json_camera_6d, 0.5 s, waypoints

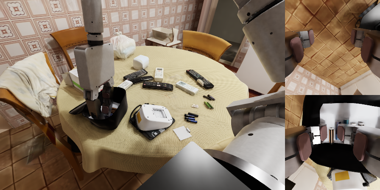R -161 89 559, -5 88 47, 34 -43 84, 35. L -613 389 345, 7 80 59, 99 -1 -10, 102. Base. Head -38 39. Camera 451, 0 -78 -63
{"right": {"position": [-0.161, 0.089, 0.559], "rotation": [-0.940, -0.201, 0.275, 0.337, -0.431, 0.837], "gripper": 0.035}, "left": {"position": [-0.613, 0.389, 0.345], "rotation": [0.078, -0.593, 0.801, 0.994, -0.010, -0.104], "gripper": 0.102}, "base": [0.000, 0.000, 0.000], "head": [-0.657, 0.676]}

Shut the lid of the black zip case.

{"right": {"position": [-0.159, 0.062, 0.548], "rotation": [-0.937, -0.203, 0.282, 0.345, -0.431, 0.834], "gripper": 0.041}, "left": {"position": [-0.613, 0.389, 0.345], "rotation": [0.077, -0.594, 0.801, 0.995, -0.010, -0.103], "gripper": 0.102}, "base": [0.000, 0.000, 0.001], "head": [-0.655, 0.676]}
